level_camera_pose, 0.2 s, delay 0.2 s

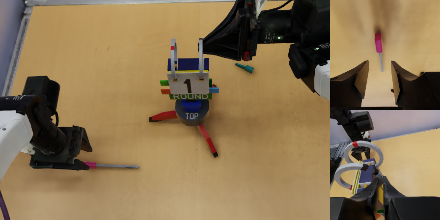R 14 578 409, -100 0 4, 4 22 98, 8. L -267 794 272, 0 100 0, 7 0 100, 39. Camera 854, -9 90 43, 99 10 0
R504645352400500504504522598008 L433698318500600500507500600039

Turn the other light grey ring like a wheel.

R504645353400499504503535593000 L433698318500600500507500600040
